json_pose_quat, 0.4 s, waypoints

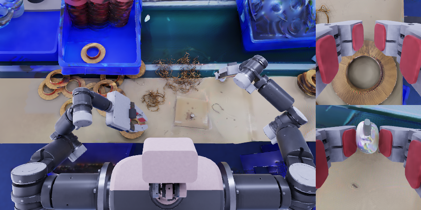R 602 -330 34, 36 6 -93, 16 -99 0, 28. L 317 89 73, 0 -47 -88, -100 -1 0, 23. Camera -12 22 1194, 36 0 -93, 0 -100 0
{"right": {"position": [0.602, -0.330, 0.034], "rotation": [0.014, -0.979, -0.080, -0.185], "gripper": 0.028}, "left": {"position": [0.317, 0.089, 0.073], "rotation": [0.171, 0.691, -0.681, 0.172], "gripper": 0.023}}

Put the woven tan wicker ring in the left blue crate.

{"left": {"rotation": [0.172, 0.690, -0.682, 0.172], "gripper": 0.026}}
